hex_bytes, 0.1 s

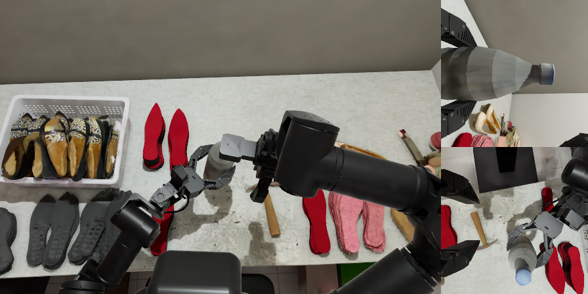R 95 826 264, -13 99 -2, 17 4 99, 69. L 16 968 397, 73 18 66, 66 7 -75, 86. Camera 1188, 0 91 41, 100 0 0

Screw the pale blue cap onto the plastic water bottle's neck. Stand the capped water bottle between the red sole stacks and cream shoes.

8008008008008008005948237AF8BB8438037F6973
